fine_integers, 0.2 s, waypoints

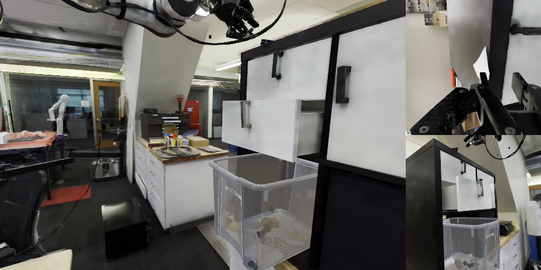R 710 65 793, 94 5 -33, -33 0 -95, 36. Camera 227 -454 542, 49 86 -15, 87 -49 2
70951,6509,79338,-14667,14125,-9871,3560

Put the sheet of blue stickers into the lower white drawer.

73134,7733,79269,-15134,13875,-9742,3622
